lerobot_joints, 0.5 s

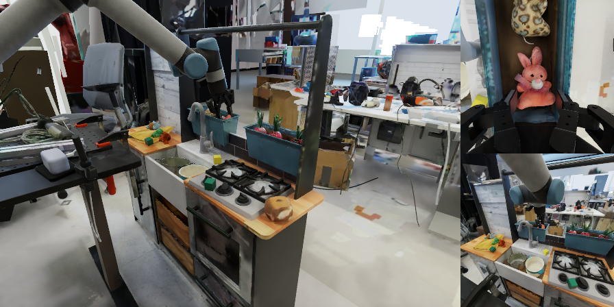R joints -198 -36 75 -143 -85 -109, 818 -105 173, 27 0 -96, 96 3 27, 50. Camera 154 -957 451, 58 71 -39, 77 -63 0
{"j1.pos": -198.1, "j2.pos": -36.1, "j3.pos": 74.6, "j4.pos": -143.2, "j5.pos": -85.3, "j6.pos": -109.4, "grip.pos": 58}

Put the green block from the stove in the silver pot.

{"j1.pos": -202.8, "j2.pos": -52.3, "j3.pos": 93.0, "j4.pos": -151.3, "j5.pos": -81.6, "j6.pos": -98.3, "grip.pos": 69}
